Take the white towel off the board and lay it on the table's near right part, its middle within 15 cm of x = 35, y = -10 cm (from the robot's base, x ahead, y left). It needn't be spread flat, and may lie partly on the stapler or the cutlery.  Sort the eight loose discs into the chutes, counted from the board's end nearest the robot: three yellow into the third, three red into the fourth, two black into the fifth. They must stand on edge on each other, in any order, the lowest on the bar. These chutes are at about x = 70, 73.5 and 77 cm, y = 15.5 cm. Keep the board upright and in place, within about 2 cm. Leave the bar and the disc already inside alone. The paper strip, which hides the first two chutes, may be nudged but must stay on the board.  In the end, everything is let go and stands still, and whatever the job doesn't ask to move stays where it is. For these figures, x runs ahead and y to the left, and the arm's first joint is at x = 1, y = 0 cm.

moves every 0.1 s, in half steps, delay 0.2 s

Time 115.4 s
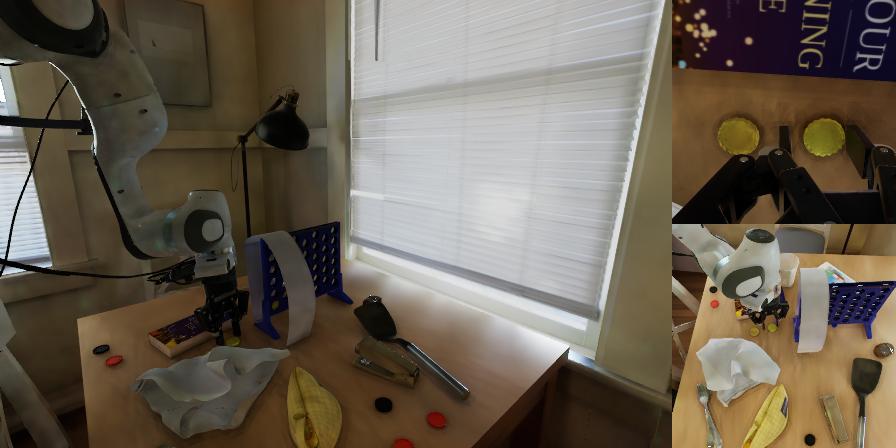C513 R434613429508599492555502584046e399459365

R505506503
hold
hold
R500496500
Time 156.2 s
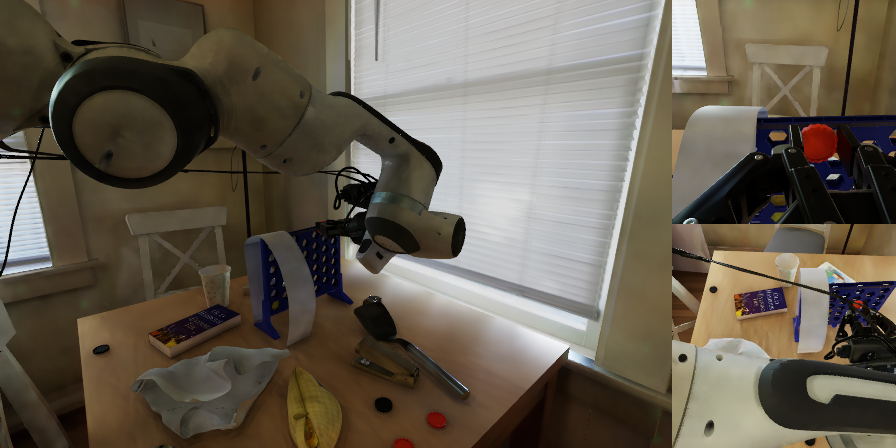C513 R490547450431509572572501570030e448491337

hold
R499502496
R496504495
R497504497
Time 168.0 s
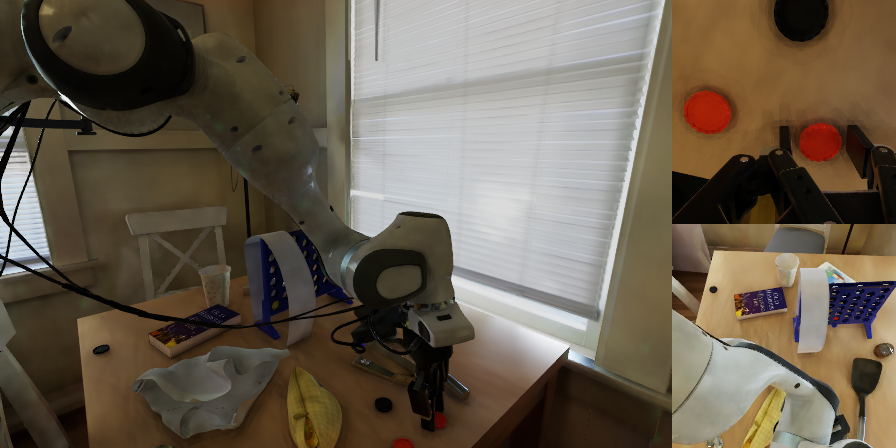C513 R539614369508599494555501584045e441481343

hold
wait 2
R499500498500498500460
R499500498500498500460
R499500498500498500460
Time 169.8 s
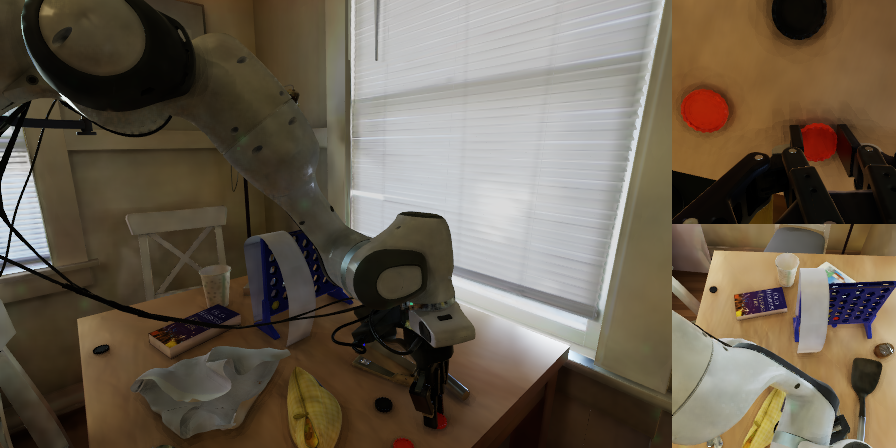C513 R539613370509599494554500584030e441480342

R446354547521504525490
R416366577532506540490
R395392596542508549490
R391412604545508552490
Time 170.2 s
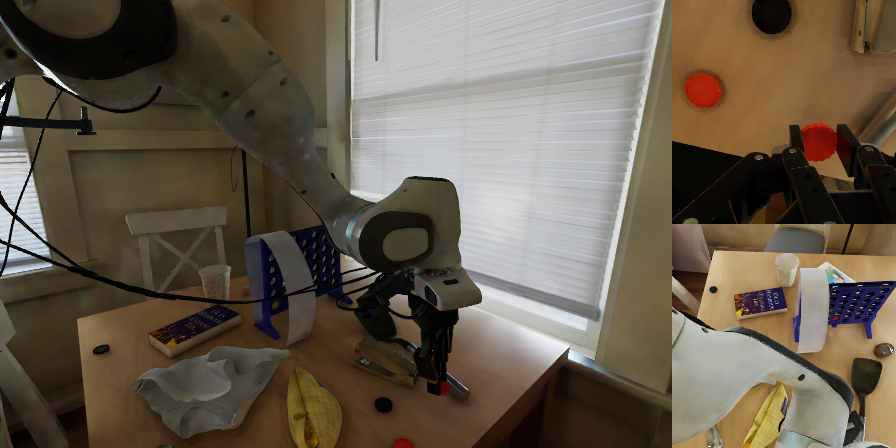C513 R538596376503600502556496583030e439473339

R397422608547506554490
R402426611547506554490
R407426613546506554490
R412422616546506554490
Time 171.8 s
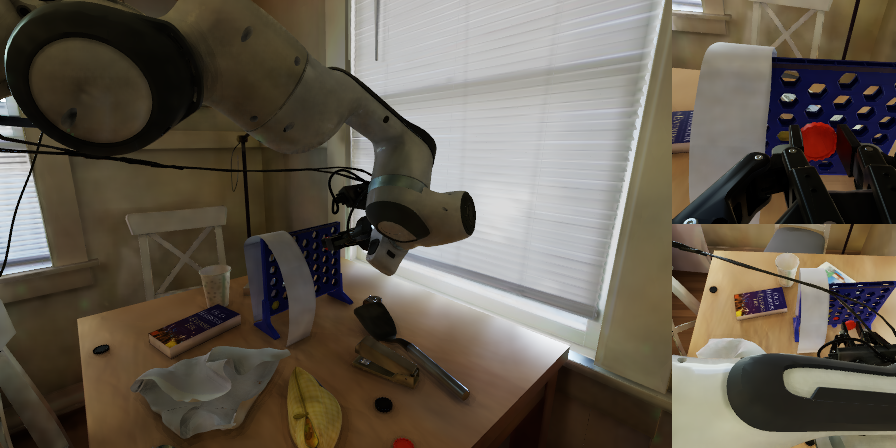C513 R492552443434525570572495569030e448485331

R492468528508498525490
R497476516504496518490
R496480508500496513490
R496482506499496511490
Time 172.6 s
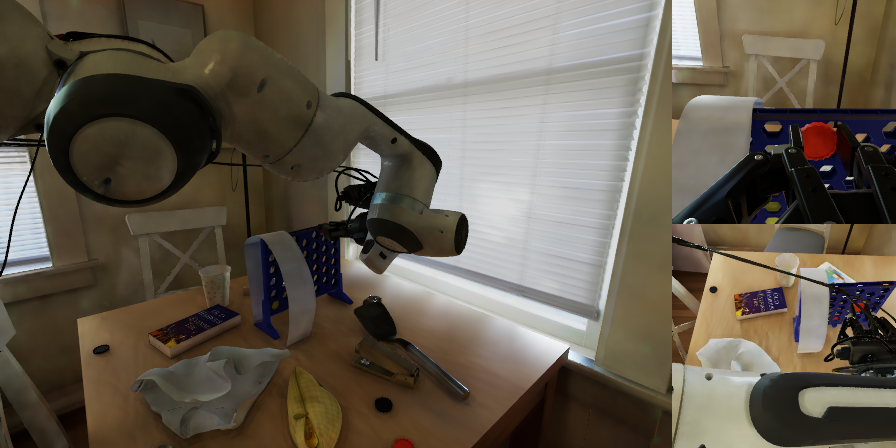C513 R491547449431511572572498569030e450492333

R497500505
hold
hold
hold
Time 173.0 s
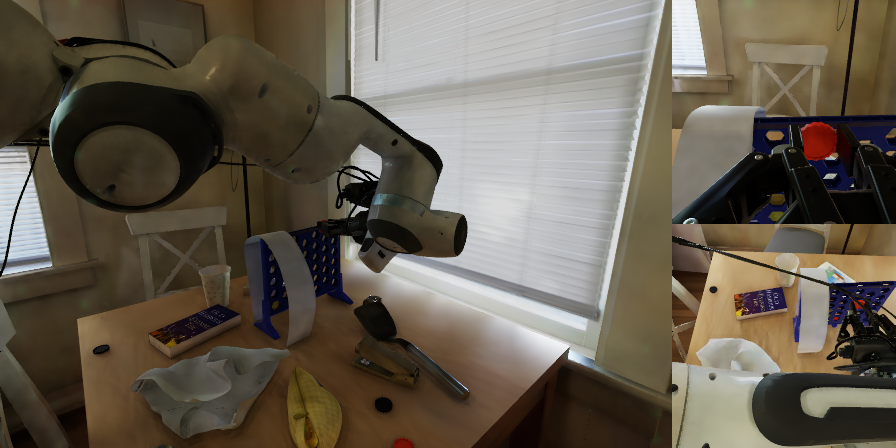C513 R490547450431509572572500570030e450493333

hold
hold
hold
hold
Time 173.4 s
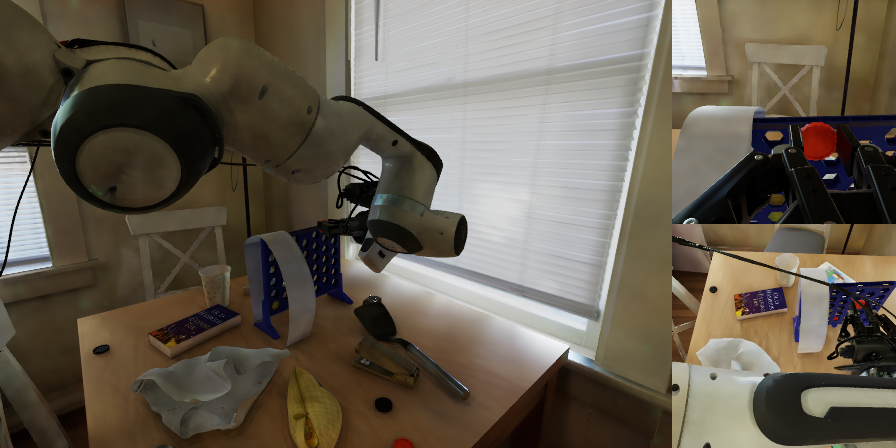C513 R491547450431510572572500569030e450493334

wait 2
R489498510
R479498520
R455496542
R437494563
R430496570
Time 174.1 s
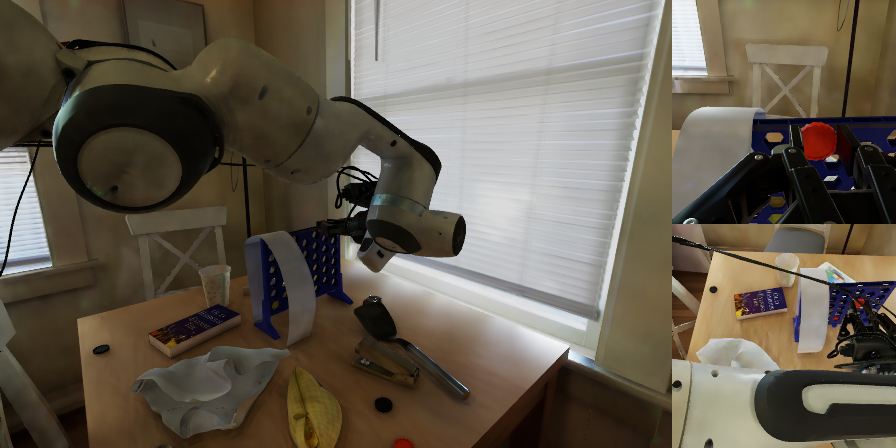C513 R489546452430509571571500570030e449493335

R430496570
R447498549496504495490
R462498532496504495490
R479504513499506496490
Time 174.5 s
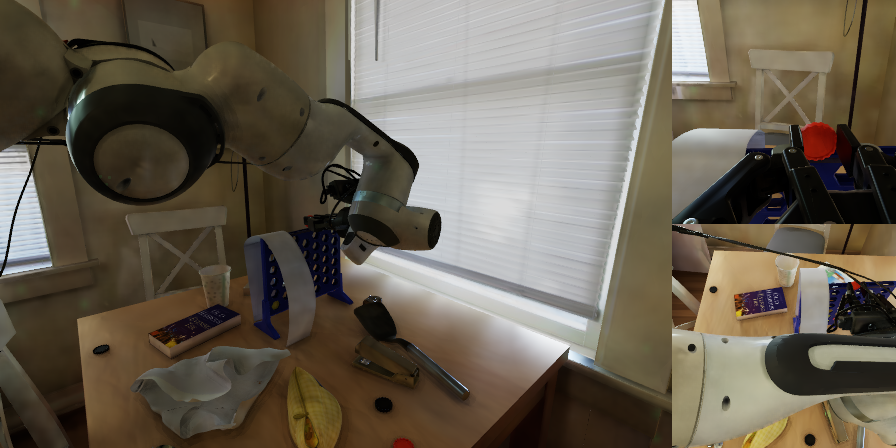C513 R479546463429508570570501571030e447492339

R491510503499506496490
R495518497499506496490
R497522497499506496490
R497524497501506496490
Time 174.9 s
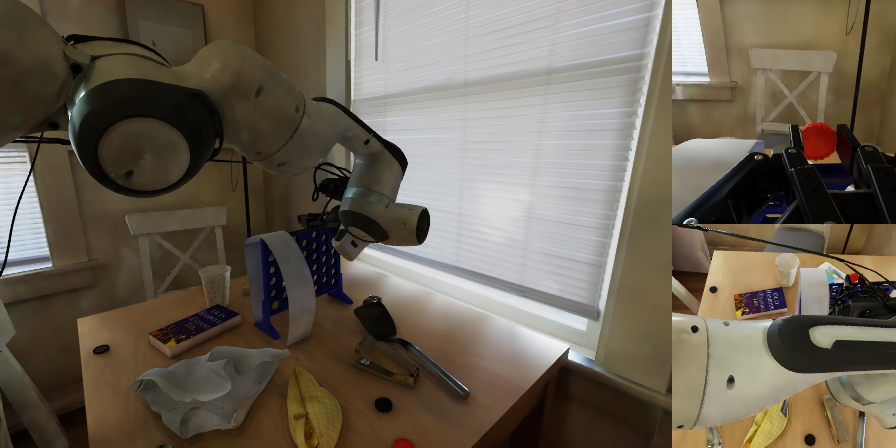C513 R477546465429509570570502571030e446491340

R499526496501504496490
R499522498501504496490
R499518498501504496490
R500516500503504495490
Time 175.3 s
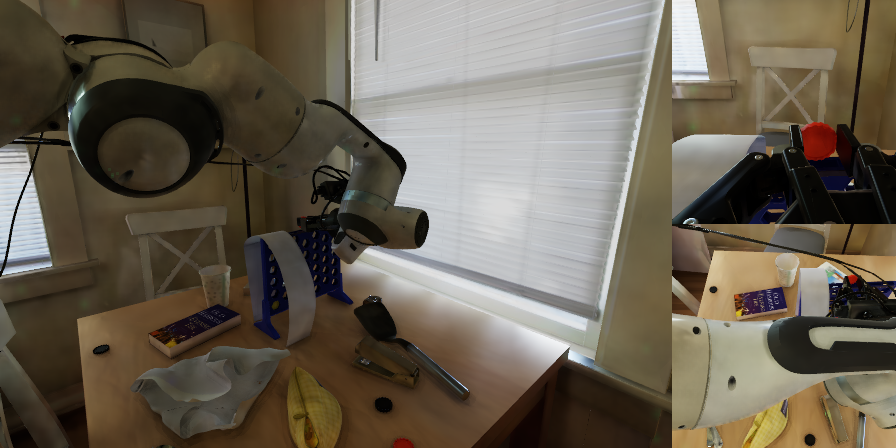C513 R476548464429509570570502571030e446491340

R500514500503504495490
R500512500503504495490
R500512500503504495490
R500510500
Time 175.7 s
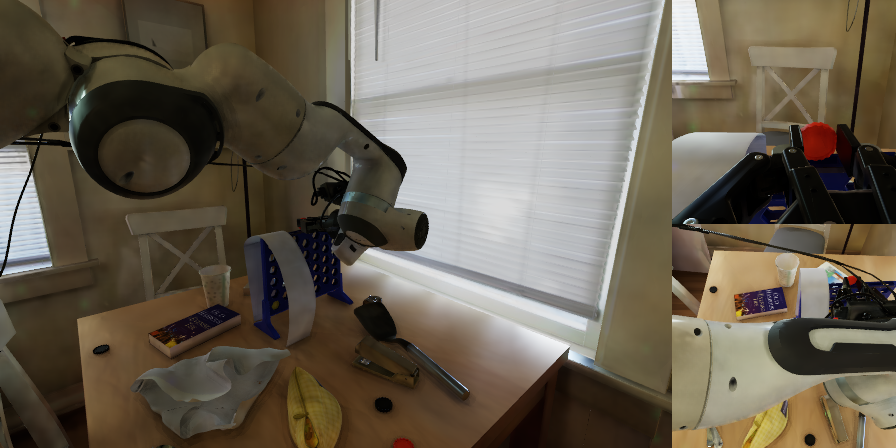C513 R477548464429509570571502571030e447491340

R497504499
hold
R497496499
R497496499
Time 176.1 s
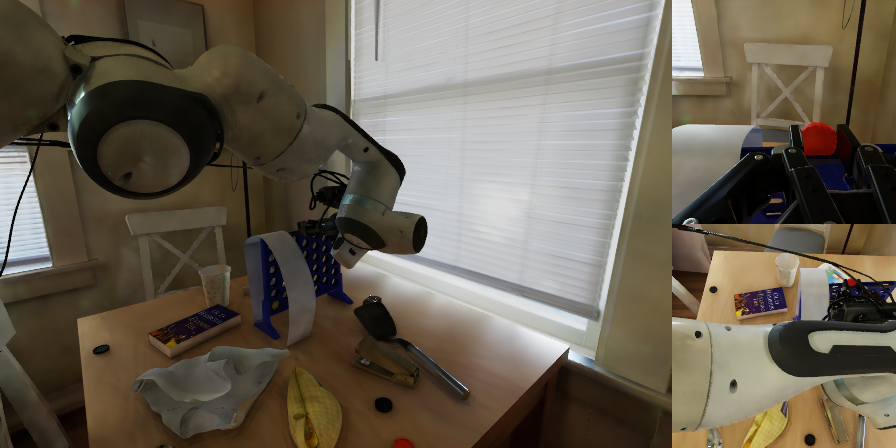C513 R477550464431509571572500570030e447491339

hold
hold
hold
hold
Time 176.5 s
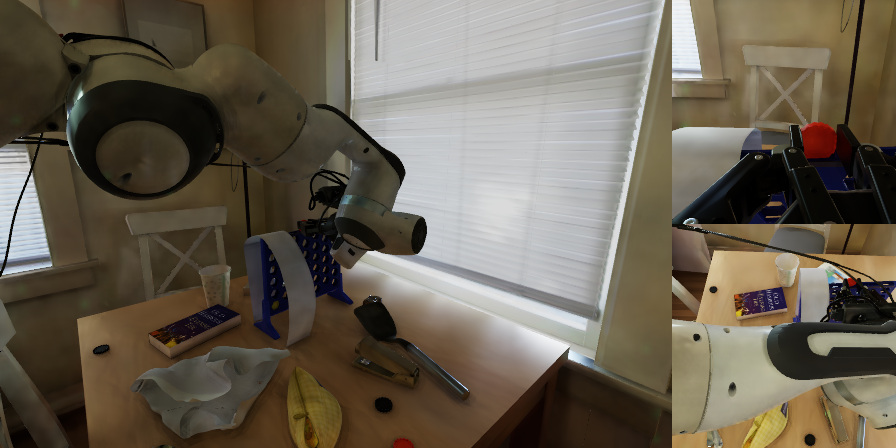C513 R477549464431509572572500570030e447491339

hold
hold
hold
hold
hold
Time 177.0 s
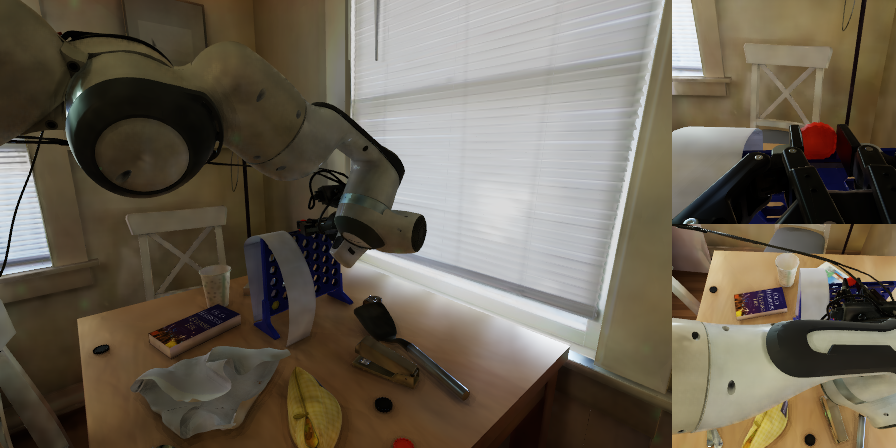C513 R476549464431510571572500570030e447490339

hold
R502502499498500501515
R502502499498500501515
R502502499498500501515
R502502499498500501508
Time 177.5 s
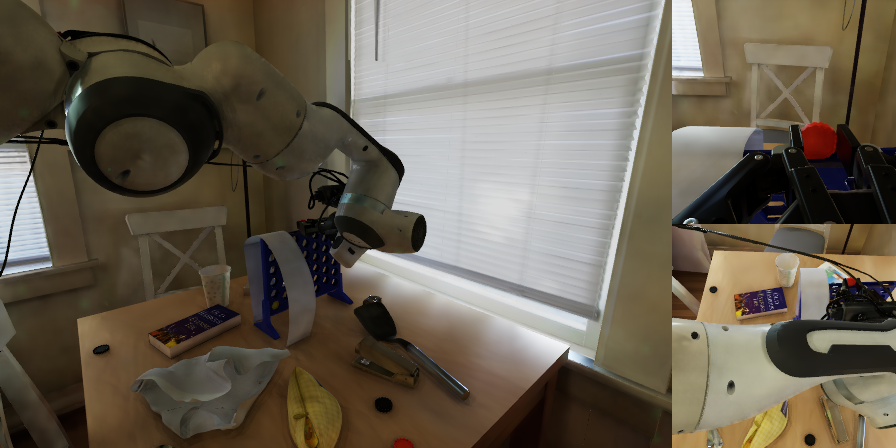C513 R476549464431510571572500570037e447490339

hold
hold
hold
hold
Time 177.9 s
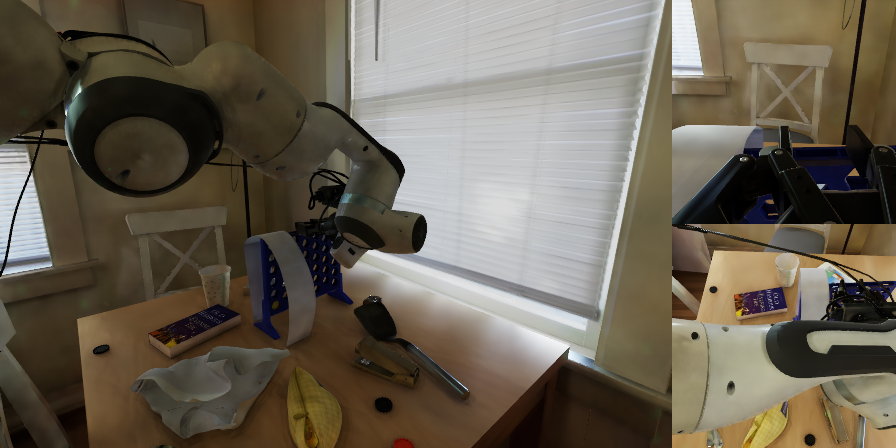C513 R477550464431510571572500570045e447490339

hold
hold
hold
R518494484
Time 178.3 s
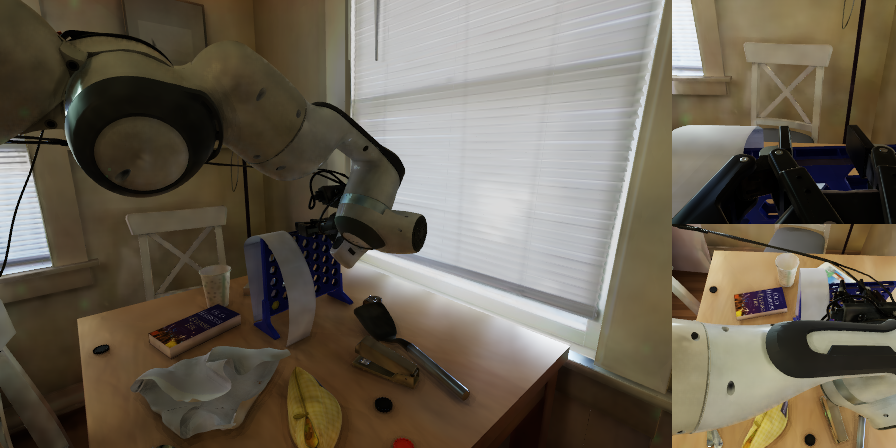C513 R477550464431510571572501570045e447490339

R535490465
R559492425493500492500
R578490387489498485500
R566504370478498473500
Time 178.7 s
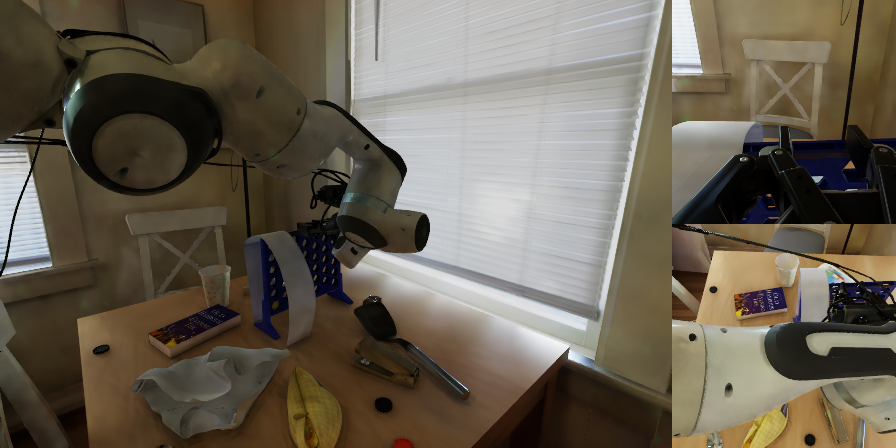C513 R480550461432513572573501569045e447489337

R545516371471496463500
R513528382465494457500
R492538393461494454500
R487546399460494450500
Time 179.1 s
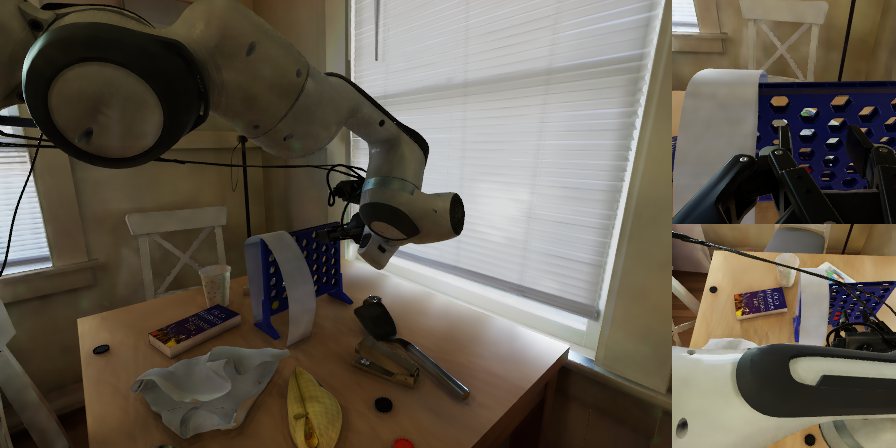C513 R492553442435533569573499569045e446481331

R488554394459494448500
R493560384459492446500
R497564379459490446500
R505568370459488448500
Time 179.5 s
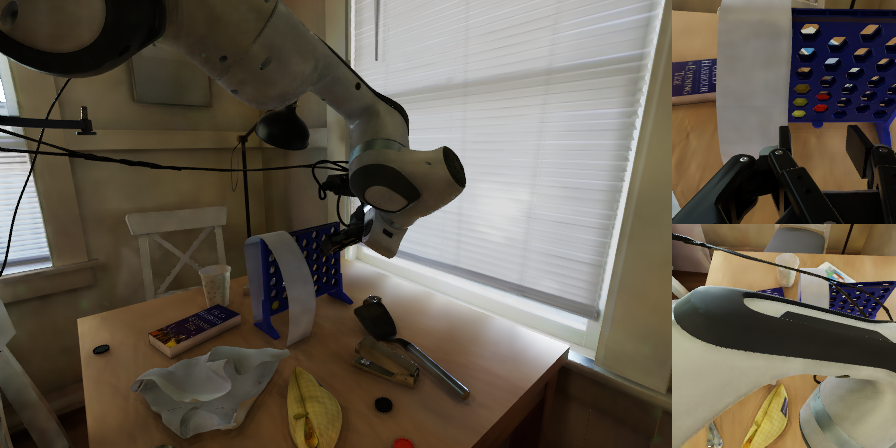C513 R495560427447563557571497570045e439467329

R509570364460488450500
R520576356462486449500
R525580353463484451500
R531582353462482456500
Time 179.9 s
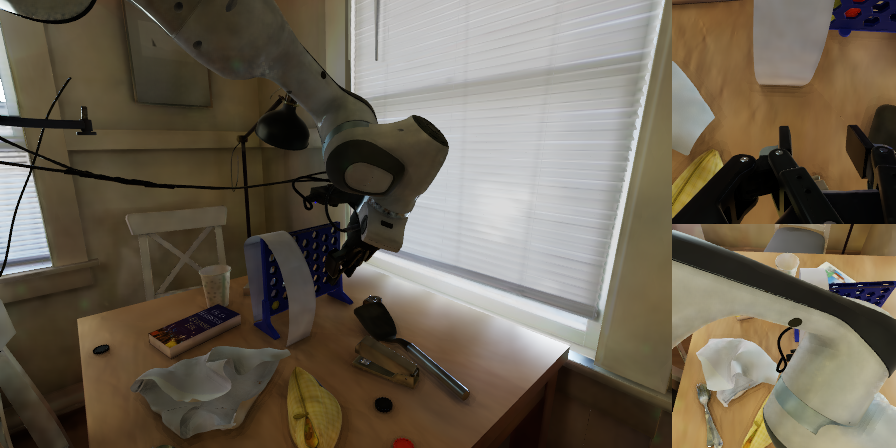C513 R501569407466586539569495572045e431457328

R535584353463480460500
R541584358464480461500
R544584361465480463500
R544586367466480467500
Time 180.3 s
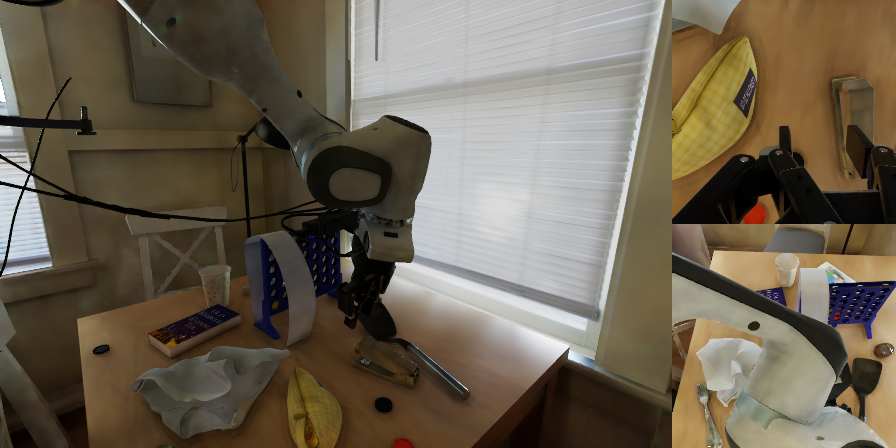C513 R510580382487597518564495577045e427453328

R544588372466482469500
R533598403471486476500
R523608431477488482500
R508604472487492492500
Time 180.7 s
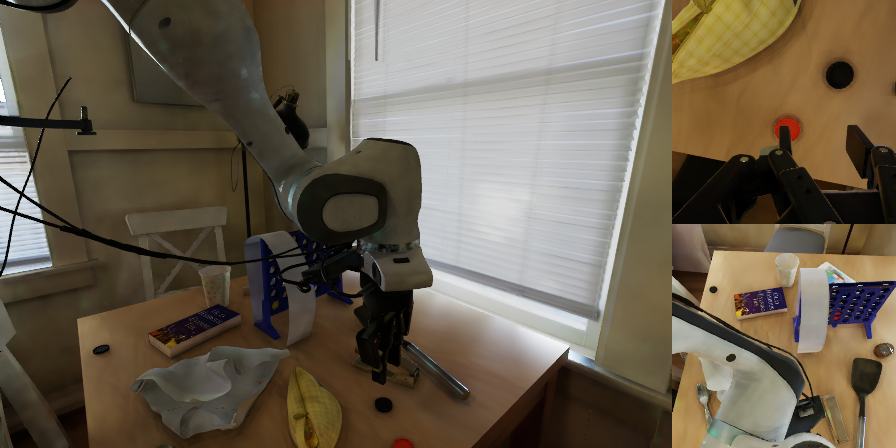C513 R519590360505600500558498582045e428454329

R499594498493492498500
R495568510496494501500
R496546514499494503500
R499530515
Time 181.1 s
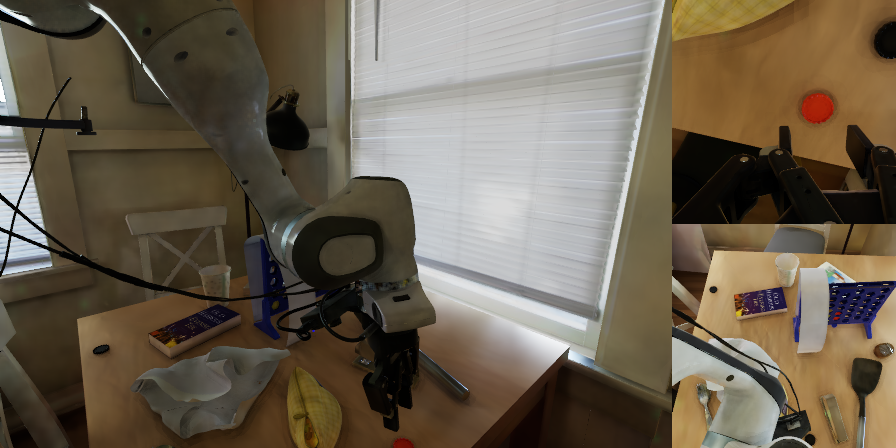C513 R520601354509599495556499583045e431458331

R499524515e509518516
R499524515
R497526516
R497526516
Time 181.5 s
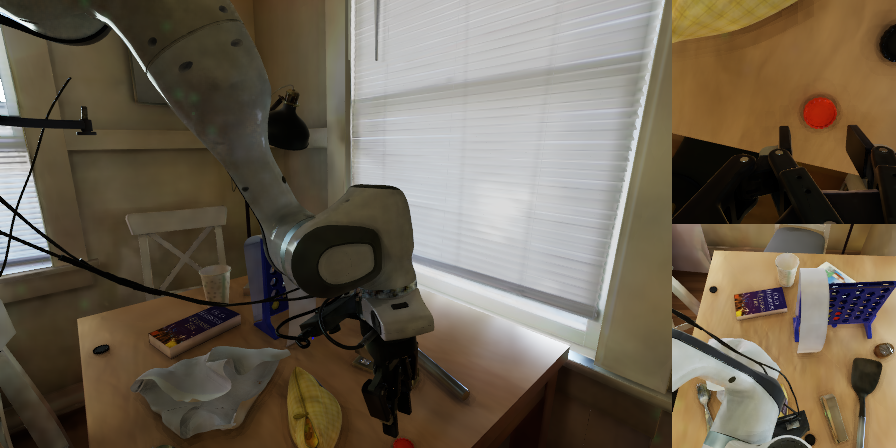C513 R521601354510599494556500583045e432459332

R499522511
R501514504
R503504501
hold
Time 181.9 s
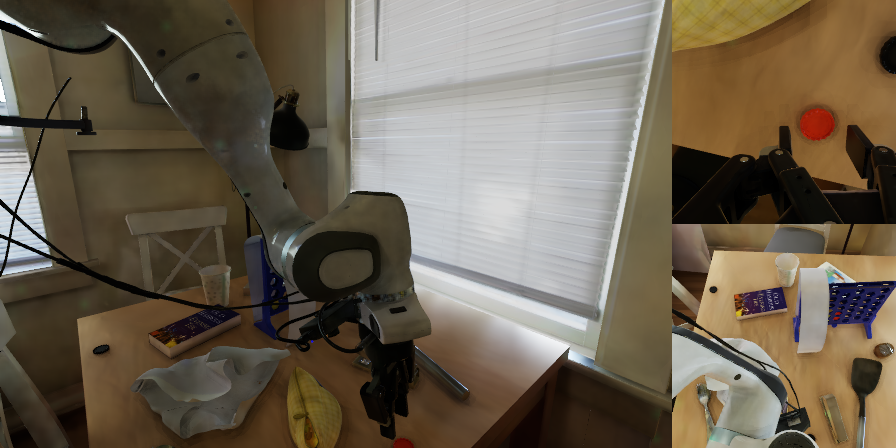C513 R520605356508599494555500584045e433461333

R501494497
R499494496
R497496497
R495496497
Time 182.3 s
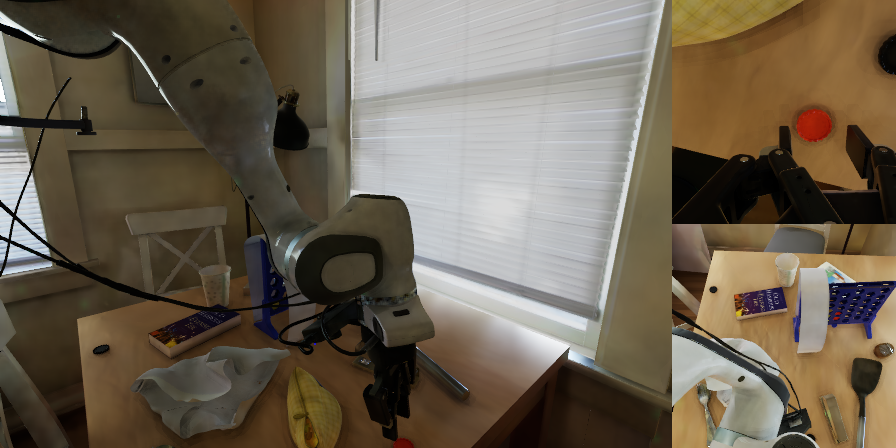C513 R521605356509599494554500584045e433461334

R495496497
R496496499
R495496497
R495496497
R499504498500514500500
R502512499500526500500
R506530500498536501500
R509548503498540501500
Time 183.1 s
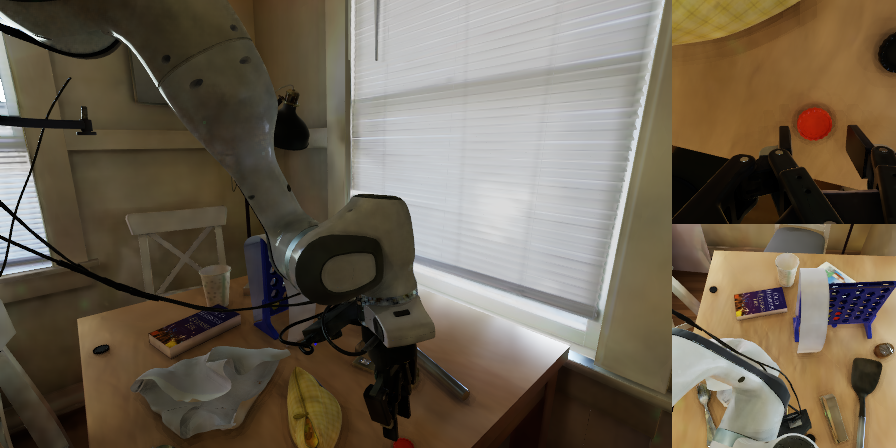C513 R521605356508600495557499582045e434462334

R508554506496532501500
R511556507496520501500
R511544507496512499500
R513534506497508499500
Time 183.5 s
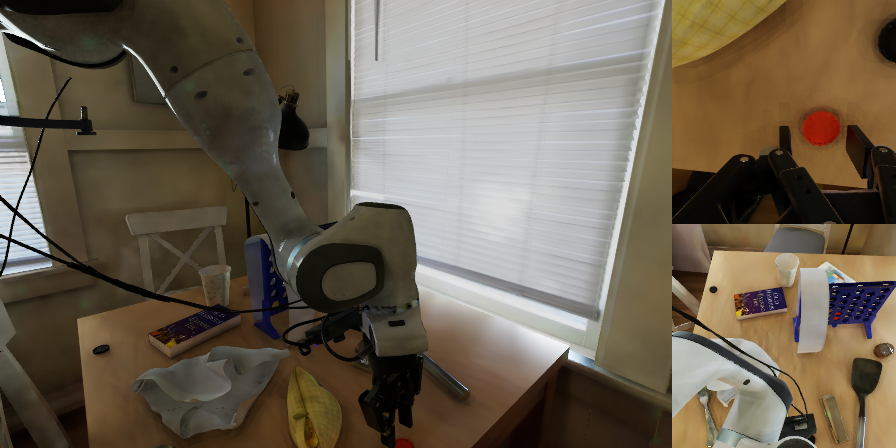C513 R521610356507600494568500573045e435464336

R513522506497508499500
R513516506499506498500
R510512505499506498500
R510512505499506498500
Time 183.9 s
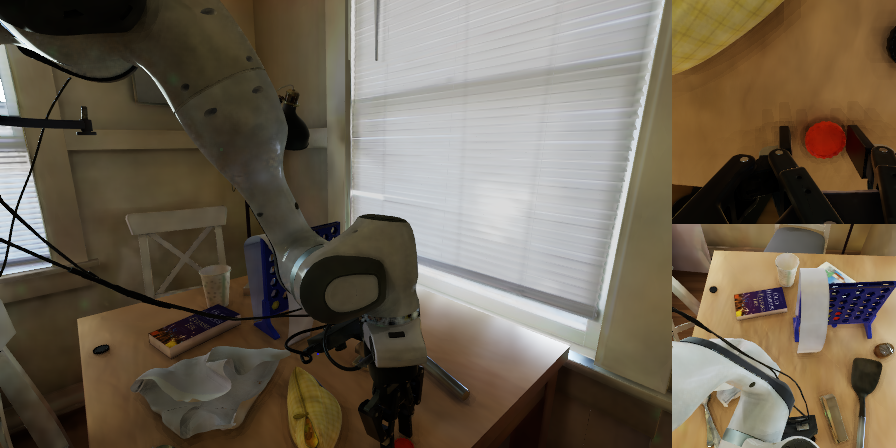C513 R521612356506600493569501572045e436467337

R508512504
R508512504
R508510504
R508508504
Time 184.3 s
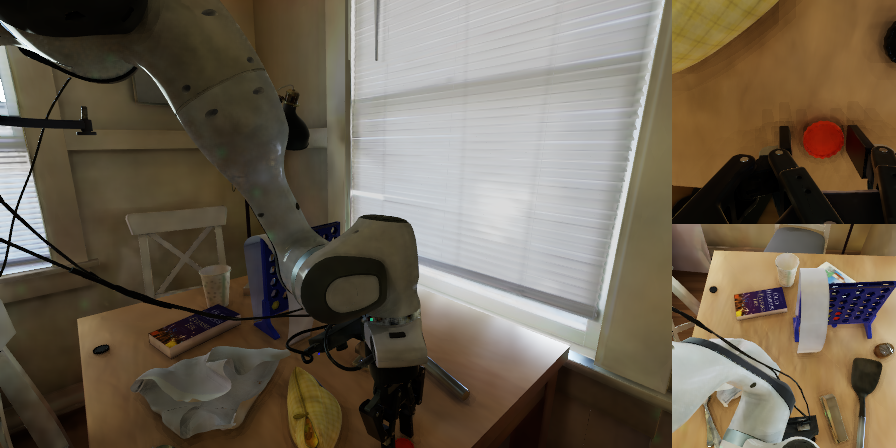C513 R521613356506600493570500572045e437467337

R505504503
hold
hold
hold
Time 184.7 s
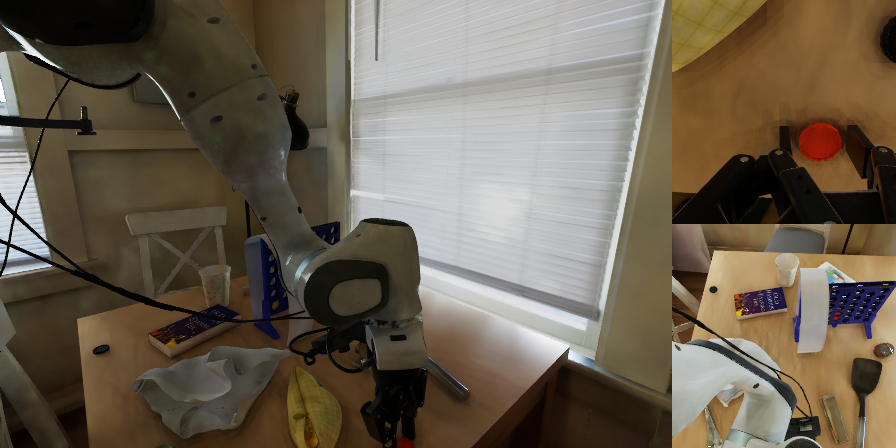C513 R522614356507600493571500570045e437469337

hold
hold
R497498499500498500460
R498498501500498500460
R498498501500498500460
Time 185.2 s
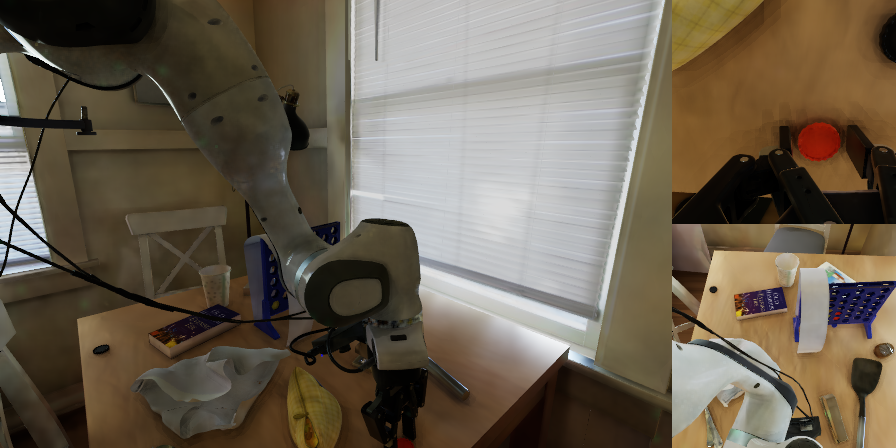C513 R522614356507600493571500570042e437469338

R498498501500498500469
R498498501500498500470
R497498499500498500470
R497498499500498500470
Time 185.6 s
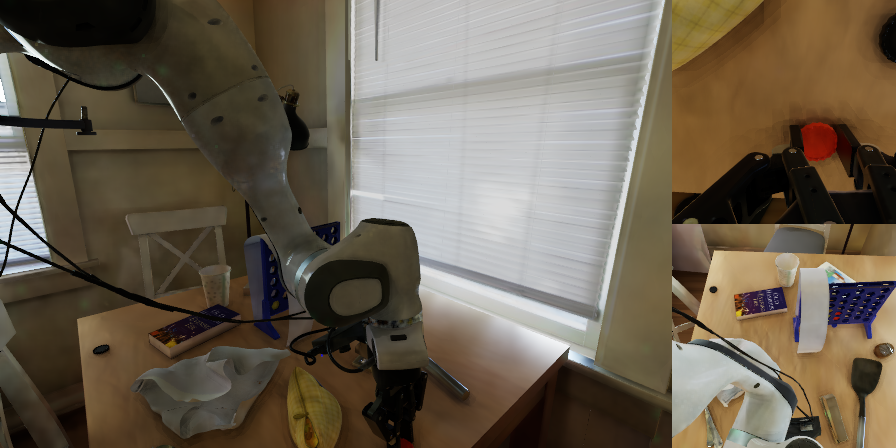C513 R522614356507600493571500570030e437469338

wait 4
R497474499
R498448501
R493398511503500503490
R483358518508500510490
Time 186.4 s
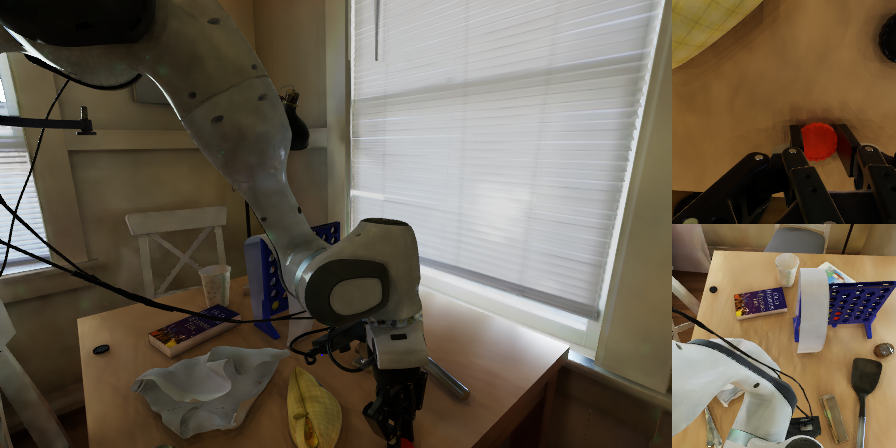C513 R523613357508599493570500571030e436467337

R459354554519500525490
R438364586534500537490
R426386613545502546490
R431406622548500549490
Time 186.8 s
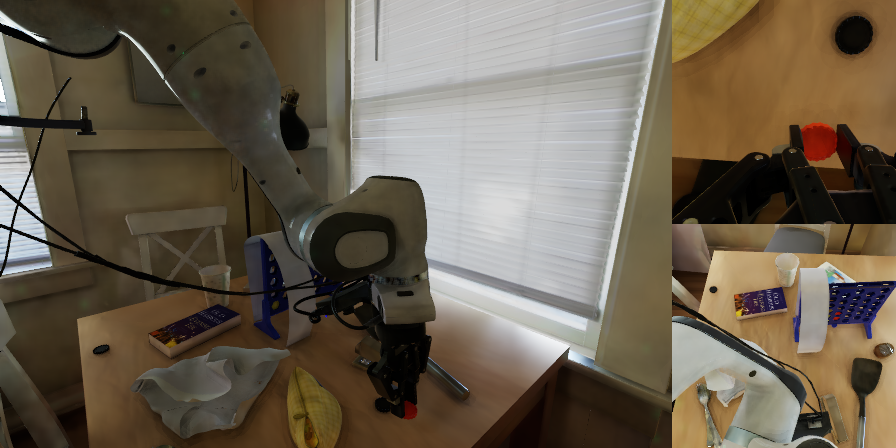C513 R521594363501600499571500571030e431459333

R439416626551500551490
R445422632551500552490
R451424637553500552490
R456424641553500552490
